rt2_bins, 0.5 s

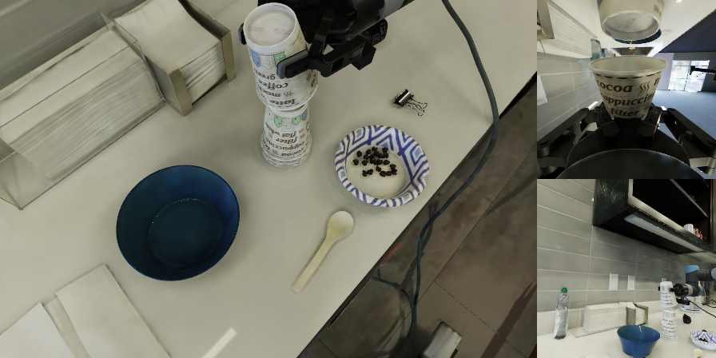R 642 29 244, 3 100 3, -100 3 0, 63. Camera 391 230 548, 35 -28 -89, -64 -77 -2

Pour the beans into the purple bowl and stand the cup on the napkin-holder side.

0 128 126 114 132 129 128 66
